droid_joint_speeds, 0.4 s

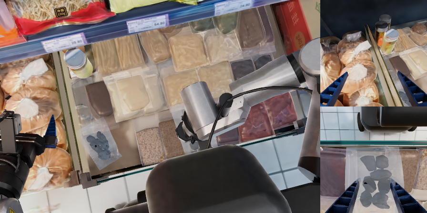R joints -81 -51 98 -124 109 -68 6, 220 -110 64, -8 -4 -100, -3 100 -4, 56. L joints 22 29 28 -142 -121 -64 -75, 342 312 214, 79 -22 -57, -28 -96 -2, 101. Camera 142 19 1099, 17 -4 -98, -24 -97 0

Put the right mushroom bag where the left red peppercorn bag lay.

[0.14, 0.06, 0.10, 0.15, 0.17, 0.10, -0.04, 0.74, 0.00, 0.00, 0.00, 0.00, 0.00, 0.00, 0.00, 0.00]
